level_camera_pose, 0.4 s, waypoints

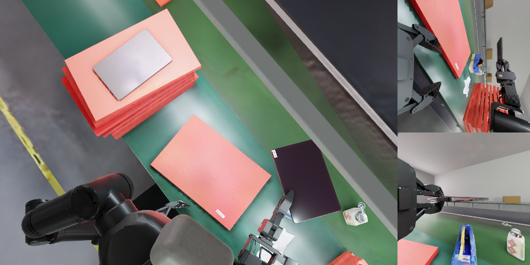R 307 1149 29, 53 4 85, -2 100 -3, 10. L -20 1366 -62, 94 32 12, 12 1 -99, 89. Camera 1395, 0 98 20, 100 0 0
R577787257553504585498600497010 L495841235594532512512501401089

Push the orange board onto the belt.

R577787257553504584498600497000 L497847236594532512512501401089
